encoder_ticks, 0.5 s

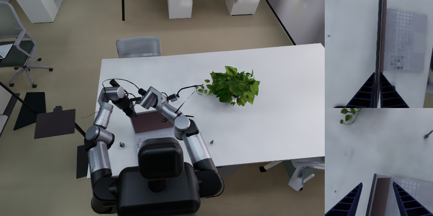R joints -103 -12 74 -31 -63 96 25, 533 -117 254, 23 -50 -83, -95 -30 -8, 62. L joints -86 36 -41 -37 84 93 151, 518 122 249, -2 -39 -92, -98 -15 8, 12. Camera -122 -30 1334, 53 -2 -85, -9 -100 -3
876,1909,2885,1695,1328,3138,2336,62,1074,2452,1582,1624,3006,3101,3763,12

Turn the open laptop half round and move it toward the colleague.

885,1908,2888,1681,1332,3135,2346,0,1078,2454,1584,1613,3009,3099,3762,0
